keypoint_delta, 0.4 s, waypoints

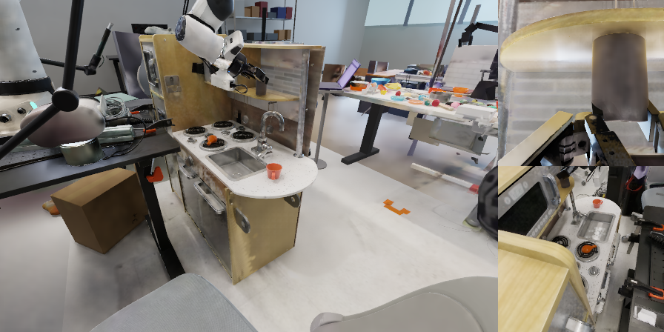R 53 146 928, 73 51 45, -54 3 84, 34. Camera 447, 0 49 87, 100 0 0

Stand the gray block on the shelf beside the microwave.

R510502500483498530520495474
